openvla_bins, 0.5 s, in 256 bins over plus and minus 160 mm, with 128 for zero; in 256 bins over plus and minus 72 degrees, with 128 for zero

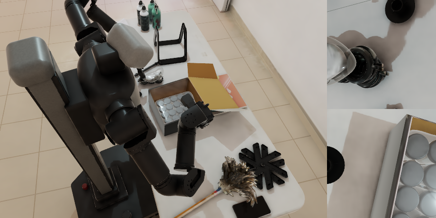R 137 120 1262, -15 41 90, 82 -45 34, 20. L -126 -229 1575, 33 50 80, -21 -79 57, 88. Camera 1242, 0 -59 -81

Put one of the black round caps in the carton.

137 39 180 128 128 128 0 128 128 128 128 128 128 242
